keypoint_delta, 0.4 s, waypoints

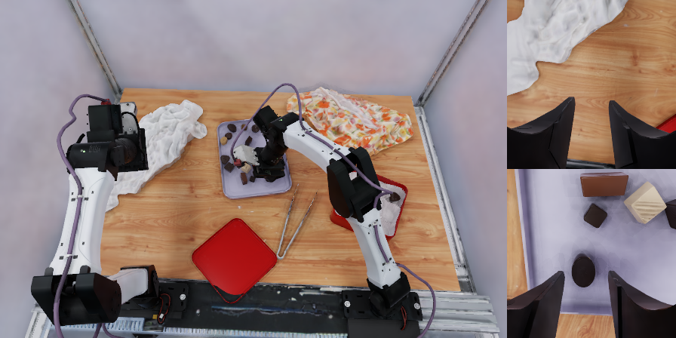R 37 935 546, -37 93 -6, -25 -4 97, 44. L -303 736 468, -5 77 63, 100 0 8, 32. Camera 976, -1 86 52, 100 1 0

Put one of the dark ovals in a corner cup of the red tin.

R500514500505498487502503496 L500500500496500500505500501
